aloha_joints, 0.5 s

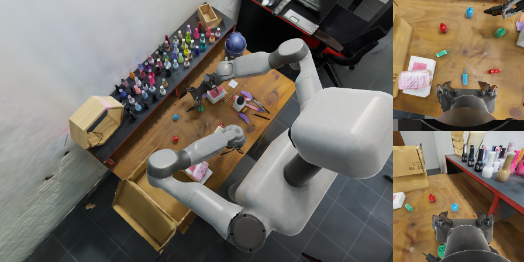R joints 7 39 -80 71 65 12 -32, 564 -122 69, 31 76 -56, 93 -38 1, 89. L joints 163 85 -90 -107 -157 -28 -70, 277 -66 55, 21 3 -98, 13 -99 0, 89. Camera 172 245 1330, 18 -22 -96, -77 -63 0
[2.842, 1.483, -1.565, -1.859, -2.740, -0.495, -1.222, 1.00, 0.119, 0.683, -1.404, 1.240, 1.131, 0.206, -0.559, 1.00]

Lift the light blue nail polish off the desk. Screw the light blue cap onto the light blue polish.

[2.842, 1.483, -1.565, -1.859, -2.740, -0.495, -1.222, 1.00, 0.085, 0.769, -1.417, 1.195, 1.143, 0.243, -0.538, 1.00]
